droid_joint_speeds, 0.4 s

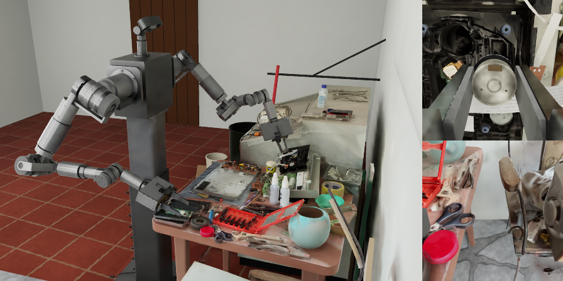R joints 61 -72 -76 -119 29 24 -8, 370 -429 149, 93 -1 -37, -1 -100 1, 80. L joints -131 -81 142 -90 -20 95 38, 628 272 160, 37 2 -93, -93 -2 -37, 24. Camera 938 -1680 917, -32 88 -34, 94 34 0

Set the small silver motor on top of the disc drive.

[0.00, 0.00, 0.00, 0.00, 0.00, 0.00, 0.00, 0.00, 0.06, 0.00, 0.01, 0.18, 0.02, -0.20, 0.08, 0.78]
